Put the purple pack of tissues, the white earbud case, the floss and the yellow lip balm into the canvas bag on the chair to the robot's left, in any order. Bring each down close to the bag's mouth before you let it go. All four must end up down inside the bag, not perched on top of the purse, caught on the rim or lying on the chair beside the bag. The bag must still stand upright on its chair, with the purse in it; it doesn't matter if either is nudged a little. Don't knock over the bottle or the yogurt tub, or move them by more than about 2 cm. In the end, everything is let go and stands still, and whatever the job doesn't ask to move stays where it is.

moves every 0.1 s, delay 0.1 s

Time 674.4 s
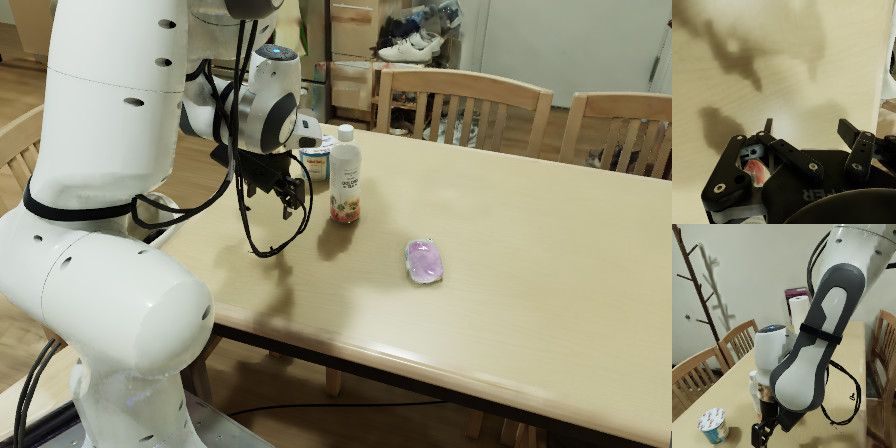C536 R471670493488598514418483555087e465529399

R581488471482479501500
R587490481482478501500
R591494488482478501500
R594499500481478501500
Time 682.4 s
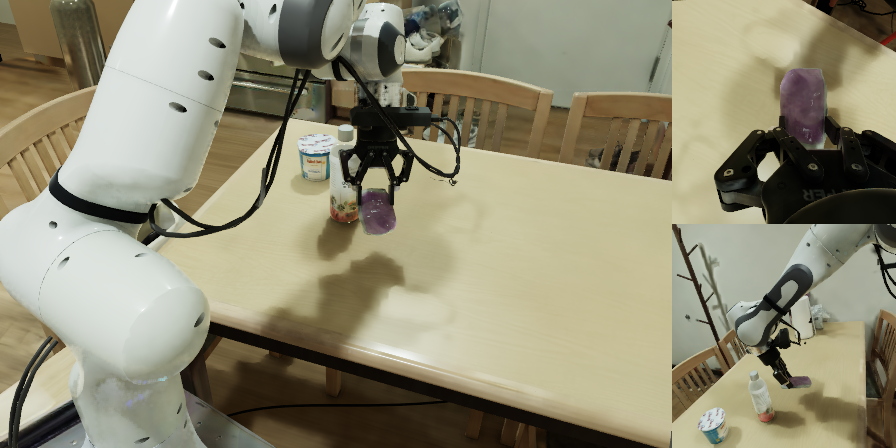C536 R516658483498593463401493488057e478541407

R404489500522486511490
R409493510522486510490
R413496519523486510490
R417498526523486510490
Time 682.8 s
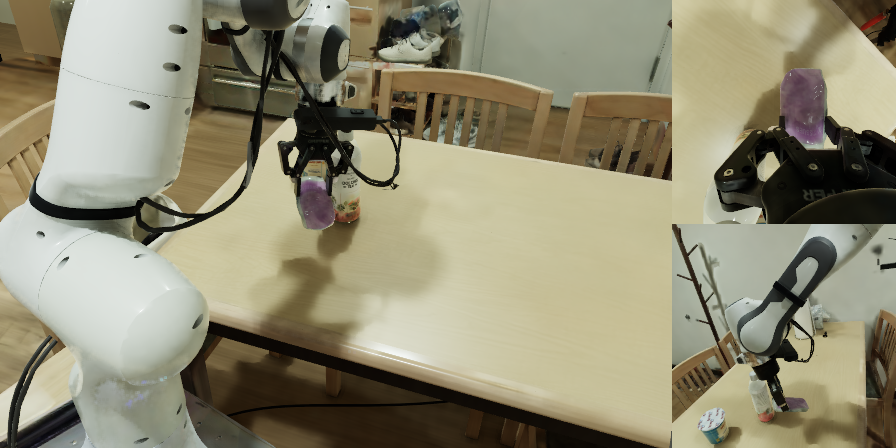C536 R487655488491598482405486472057e470530399

R419500530523486510490
R420500533522486510490
R421500535522486510490
R421500537522486510490
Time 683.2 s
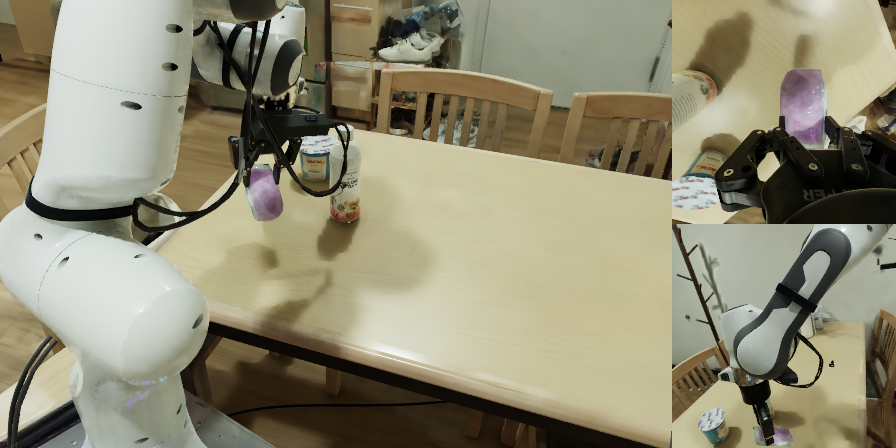C536 R461656499482598501412484455057e466528398

R420502540522486510490
R420505542522486511490
R420506543522487511490
R421506545522487512490
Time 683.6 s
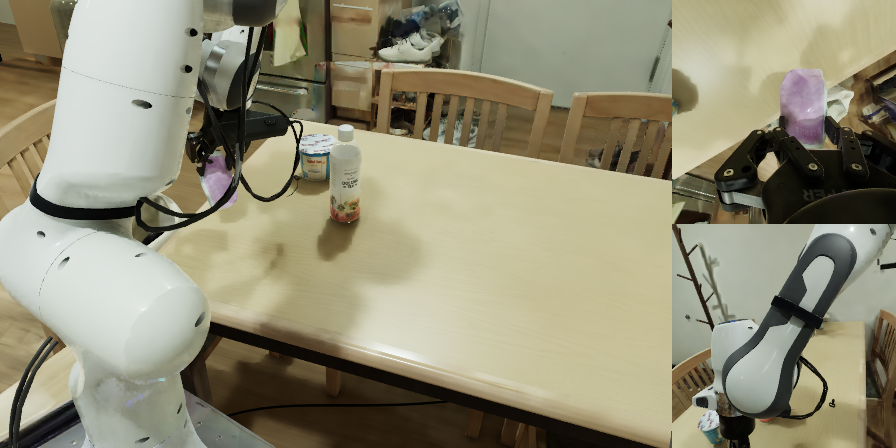C536 R436656511471594517422487439057e465531403

R421505547522487512490
R421503551522487512490
R421503554523487513490
R421508555518490511490
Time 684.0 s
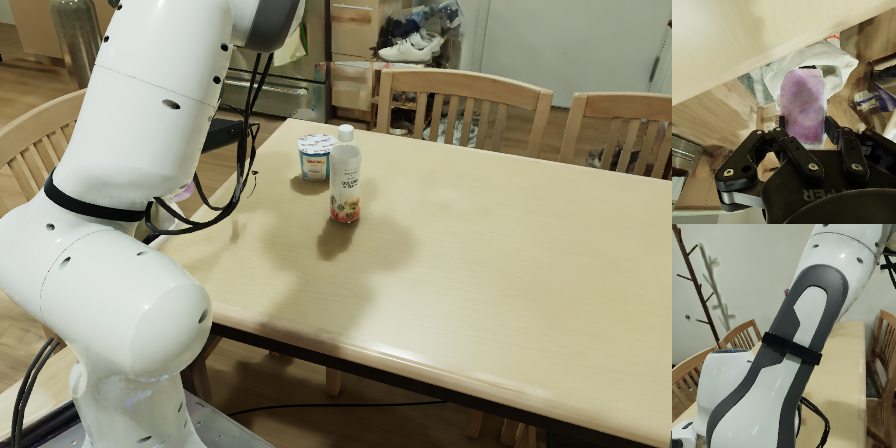C536 R411657522459586530433494426057e466540412

R423514555514493508490
R437535548509497505490
R450554542507499503490
R473567531505501501490
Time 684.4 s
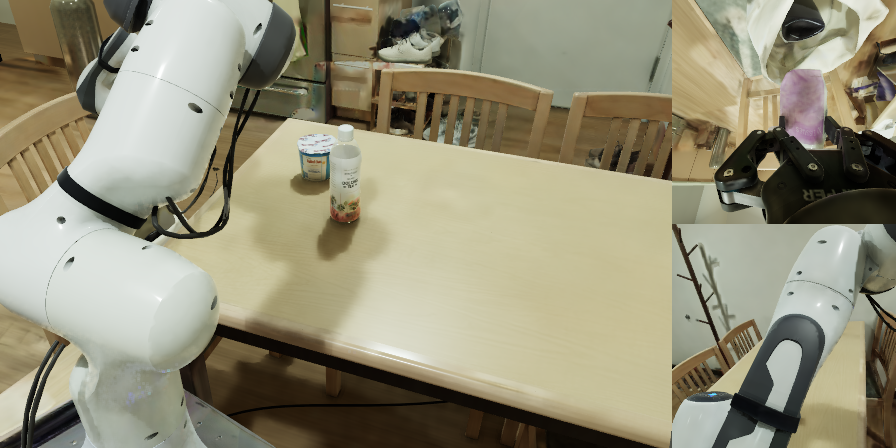C536 R389663534449579535440497420057e463554424

R490572523504502501490
R502564518504502501490
R506552516504502501490
R507536515504502500490
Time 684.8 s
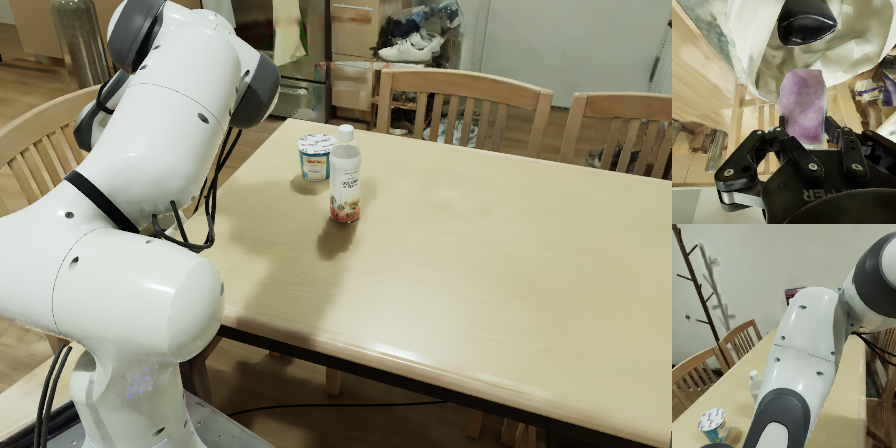C536 R383684537449578535441497420057e457570432

R505523515504501500490
R502510513505501500490
R501501512505501500490
R502496510504501499490
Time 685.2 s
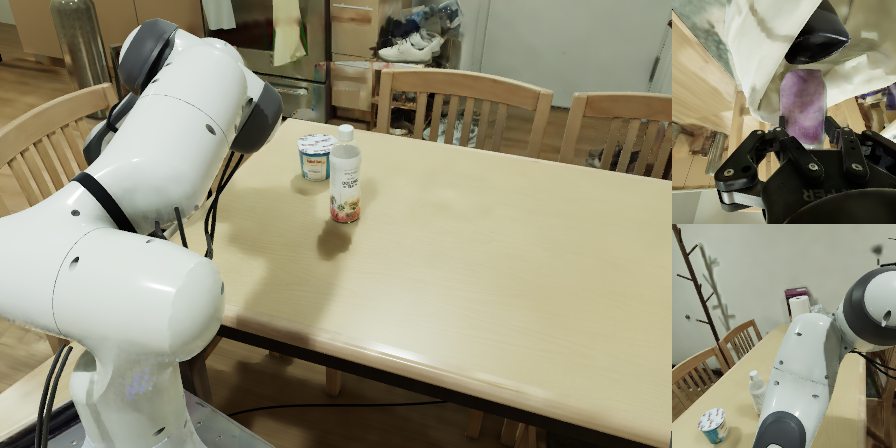C536 R383694538448578535440497420057e458579434

R502494509504501499490
R503494508503501499490
R503495507503501499490
R504496505
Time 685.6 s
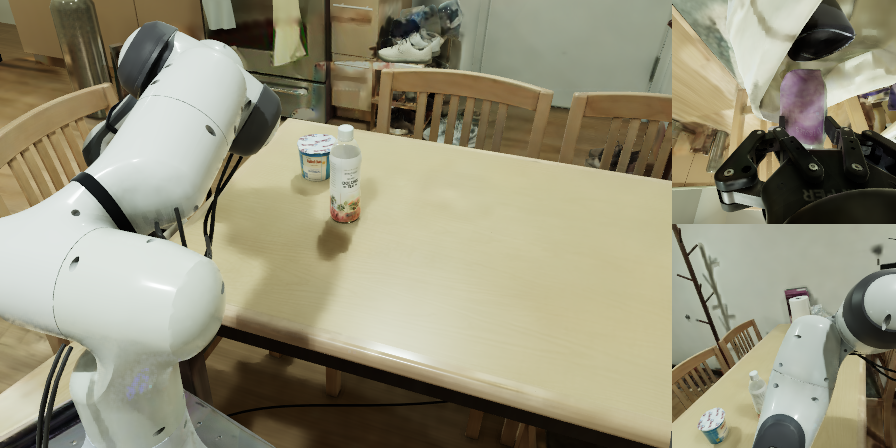C536 R383693540448577537440498420057e457580434

R503498503
R502499501
hold
hold
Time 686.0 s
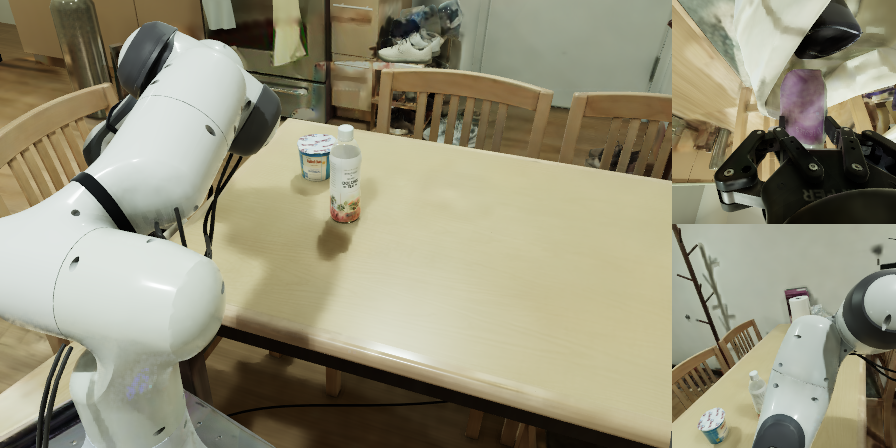C536 R384693541449577539440500420057e457580434

hold
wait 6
R500499499500500500525
R500499499500500500525
R500499499500500500525
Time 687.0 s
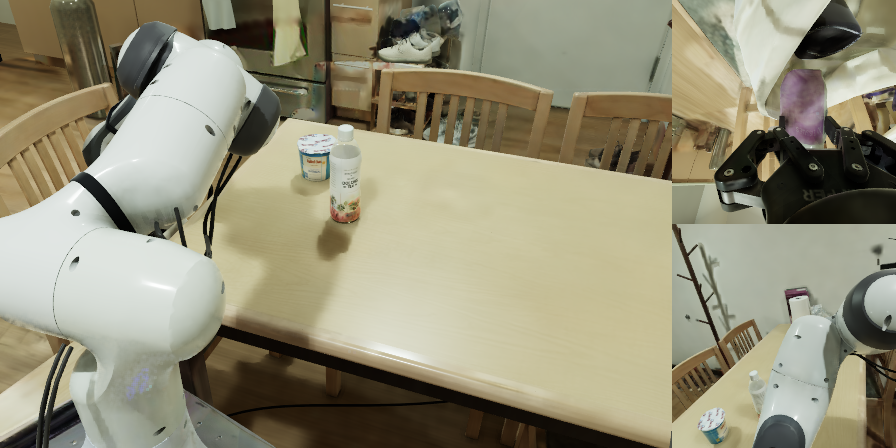C536 R384693541449577539440500420059e457580435

R500499499500500500519
R500499499500500500510
hold
hold
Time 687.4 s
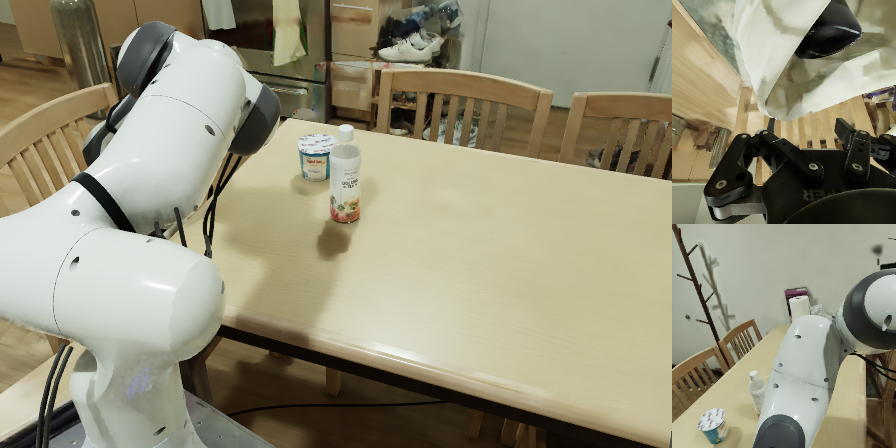C536 R384693541449577539440500420081e457580435

hold
hold
hold
hold
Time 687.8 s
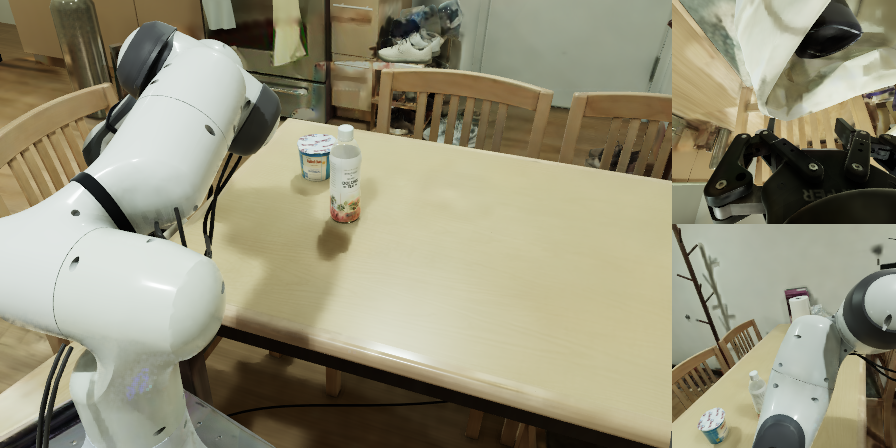C536 R384692541449577539440500420081e457579434

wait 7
R501493500498500499500
R501486499497500497500
R502472499490500488506
R501460497483501479506
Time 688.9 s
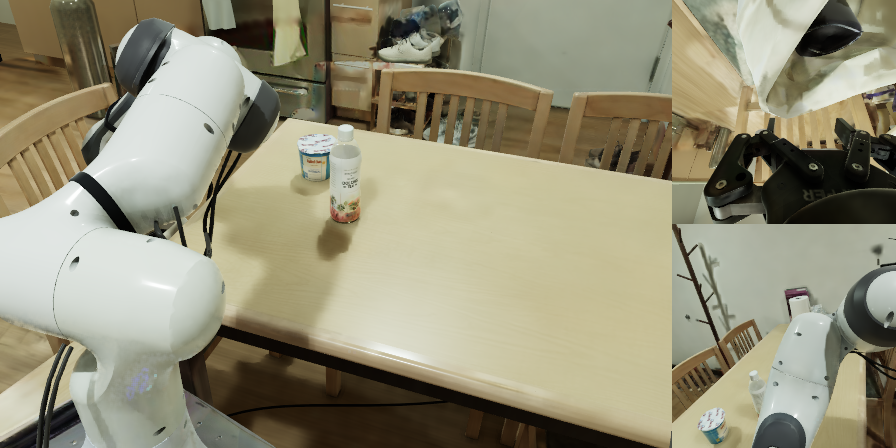C536 R384691541450578538440501420082e455576434

R500450498479502474505
R497439502479503472500
R495447503483503477500
R497464502486502481500
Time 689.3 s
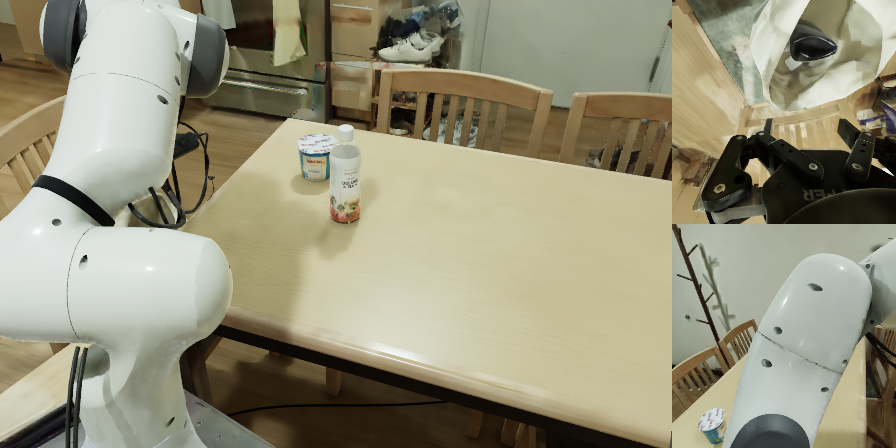C536 R385678539471593522441500419088e439562430

R501489502491502489500
R502506502494502494500
R501514502496501497500
R498514502497501499500
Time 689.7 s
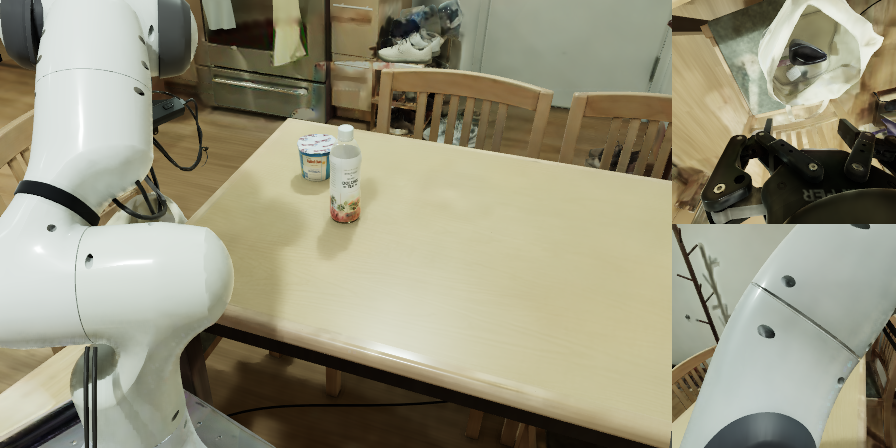C536 R386669539483597515440501420088e432557427

R493512503
R491511503
R491508504
R492504506
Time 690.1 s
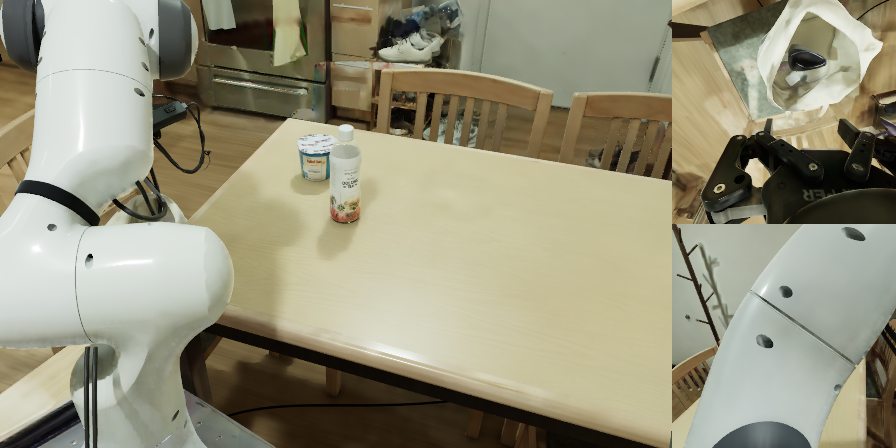C536 R386671538484598513439500421088e431559427

R495500506
R498497504
R500496502
R500497500
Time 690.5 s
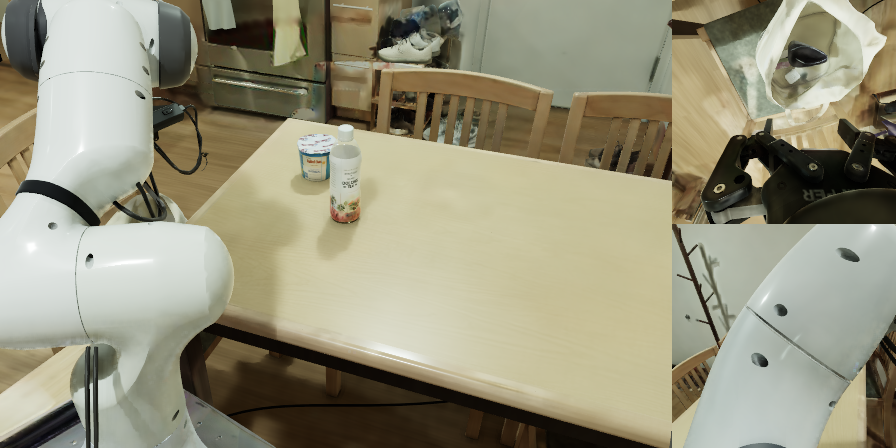C536 R385672540484598513439500421088e431561429

R501498498
R501499498
R501500497
R501500497
R501500497
R501500497
R501500497
R501500497
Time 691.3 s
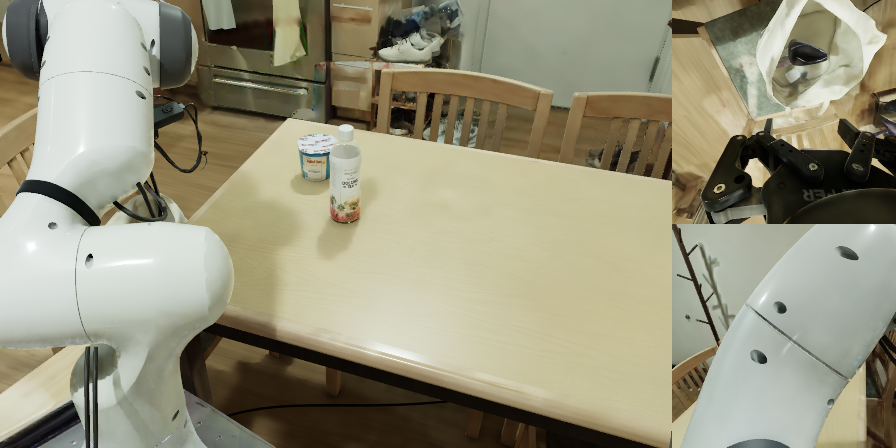C536 R385672540483598513439500421088e431561429

R501500497
R501500498
hold
R501498499
R501498500
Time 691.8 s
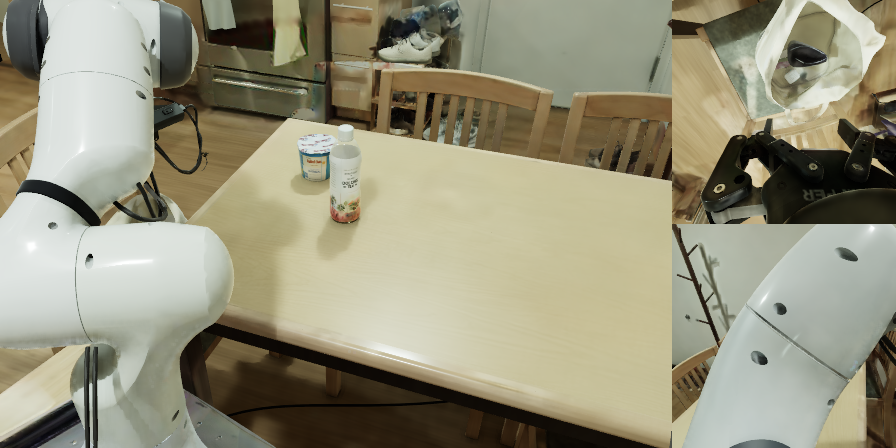C536 R385672540483598512439500421088e431561429

R500498500
R500498500
R500498500
hold
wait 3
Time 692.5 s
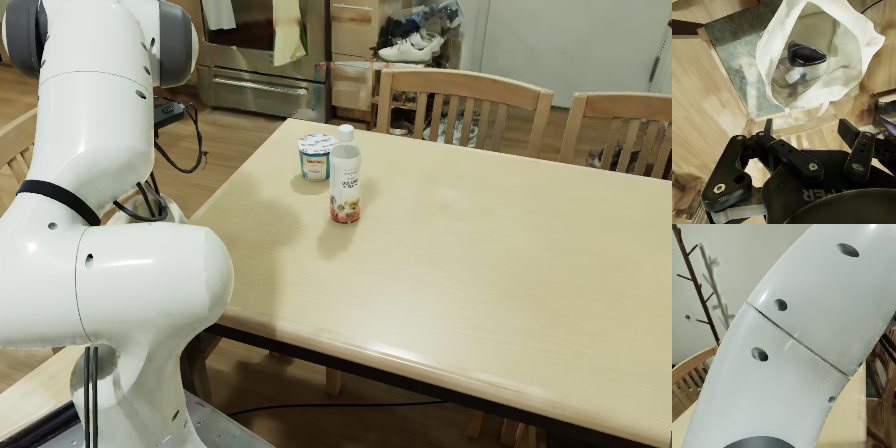C536 R385672540484598512439500421088e431561428

hold
hold
hold
hold
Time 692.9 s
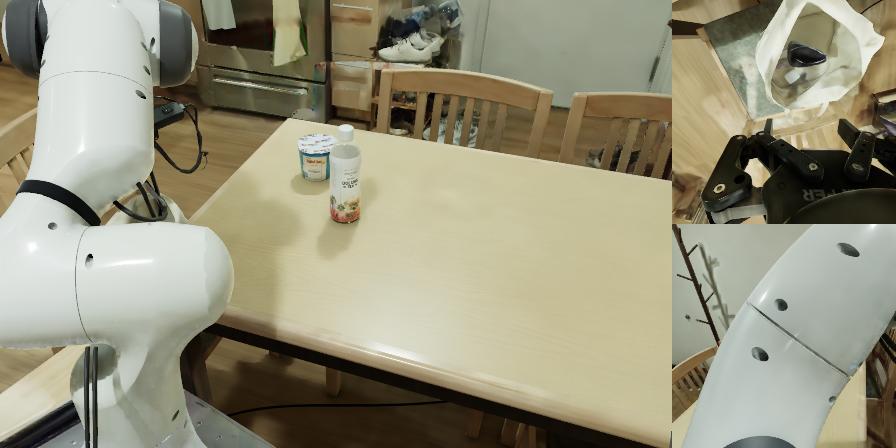C536 R385672540484598512439500421088e431561428

done
